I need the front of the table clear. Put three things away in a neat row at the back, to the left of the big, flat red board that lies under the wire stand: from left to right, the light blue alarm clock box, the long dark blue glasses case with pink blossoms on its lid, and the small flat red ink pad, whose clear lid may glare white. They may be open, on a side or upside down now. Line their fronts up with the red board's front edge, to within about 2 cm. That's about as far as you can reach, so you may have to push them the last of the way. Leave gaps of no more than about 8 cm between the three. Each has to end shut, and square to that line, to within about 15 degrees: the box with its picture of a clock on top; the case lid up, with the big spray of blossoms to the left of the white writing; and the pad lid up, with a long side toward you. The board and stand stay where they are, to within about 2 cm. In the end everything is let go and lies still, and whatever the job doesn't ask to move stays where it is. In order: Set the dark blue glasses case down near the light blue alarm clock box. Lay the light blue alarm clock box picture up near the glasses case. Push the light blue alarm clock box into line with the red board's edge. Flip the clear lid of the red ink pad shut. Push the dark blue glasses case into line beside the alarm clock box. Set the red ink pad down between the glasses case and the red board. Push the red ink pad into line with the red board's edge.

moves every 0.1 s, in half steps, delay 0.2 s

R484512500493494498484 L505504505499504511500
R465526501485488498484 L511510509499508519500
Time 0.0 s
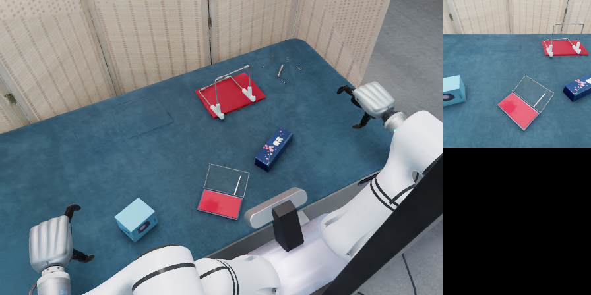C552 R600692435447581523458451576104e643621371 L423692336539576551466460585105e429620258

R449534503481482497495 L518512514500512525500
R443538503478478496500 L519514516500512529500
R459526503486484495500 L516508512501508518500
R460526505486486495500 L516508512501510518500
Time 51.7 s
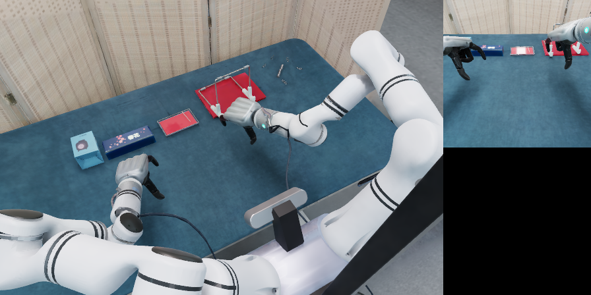C552 R517706424489598486423500564099e587616399 L460709382562577515477500597099e428621302

hold
hold
hold
hold
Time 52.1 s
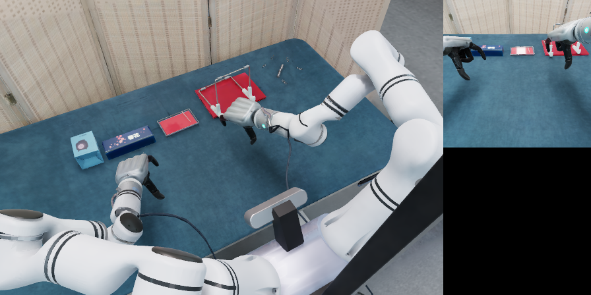C552 R517706424489598486423500564099e587616399 L460709382562577515477500597099e428621302

done
